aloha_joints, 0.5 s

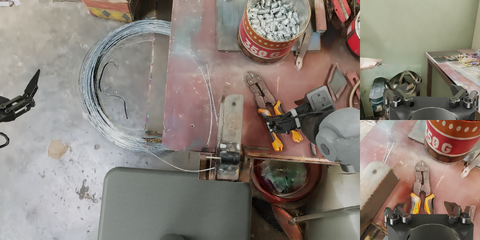R joints -99 -56 26 125 122 -3 5, 400 -243 68, 33 19 -93, 52 -86 0, 80. L joints 100 -57 -72 -135 -43 34 19, 414 326 246, 93 -26 -26, -27 -96 2, 89. Camera 163 -18 1109, 19 1 -98, 7 -100 0
[1.742, -0.997, -1.259, -2.354, -0.752, 0.587, 0.333, 1.00, -1.725, -0.975, 0.453, 2.189, 2.137, -0.053, 0.084, 0.90]

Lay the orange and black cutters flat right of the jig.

done
